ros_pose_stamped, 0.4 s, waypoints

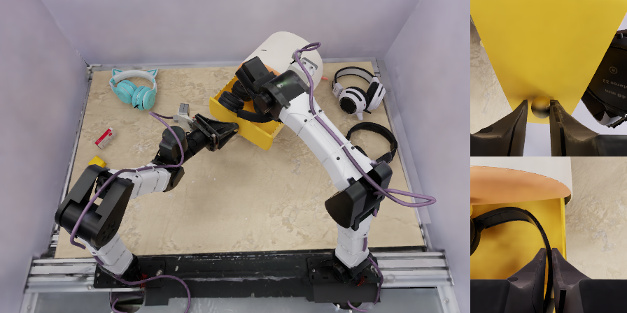R 410 -133 222, 57 -40 -71, -63 -77 -7, 7. L 390 2 159, 69 -72 -12, 9 -8 99, 22. Camera -26 -8 898, 40 1 -92, -2 -100 -1
right_pose: {position: {x: 0.4097, y: -0.1331, z: 0.2223}, orientation: {x: 0.866, y: -0.325, z: 0.368, w: 0.096}}
right_gripper: {position: 0.0068}
left_pose: {position: {x: 0.3896, y: 0.0021, z: 0.1590}, orientation: {x: 0.693, y: 0.284, z: 0.242, w: 0.617}}
left_gripper: {position: 0.0219}

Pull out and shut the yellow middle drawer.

right_pose: {position: {x: 0.4080, y: -0.1357, z: 0.2228}, orientation: {x: 0.865, y: -0.324, z: 0.369, w: 0.098}}
right_gripper: {position: 0.0000}
left_pose: {position: {x: 0.3887, y: 0.0019, z: 0.1557}, orientation: {x: 0.697, y: 0.281, z: 0.239, w: 0.614}}
left_gripper: {position: 0.0000}
